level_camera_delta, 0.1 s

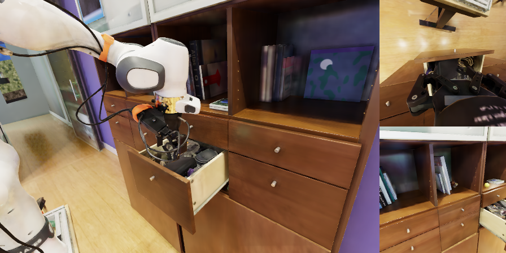R -102 306 542, -19 97 16, -66 -24 71, 88. Camera 571, -3 37 93, 100 9 0

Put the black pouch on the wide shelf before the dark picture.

R533516523504493499500
